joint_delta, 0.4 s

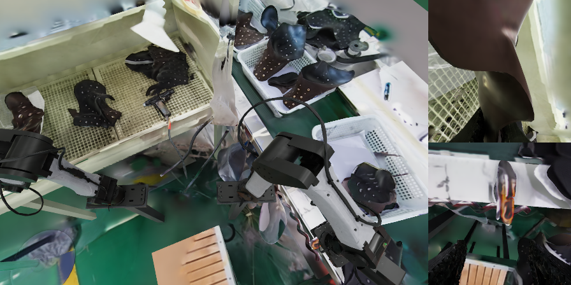R joints -134 90 60 -57 -9 -71, -172 -447 137, 8 -14 -99, -89 -45 -1, 60. L joints 83 94 32 33 54 -43, 186 563 175, 87 39 -29, 40 -23 89, 16. Camera -174 -110 880, 42 -1 -91, -4 -100 0

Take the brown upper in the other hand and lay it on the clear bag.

R500500500500500500499 L502512481505505505484
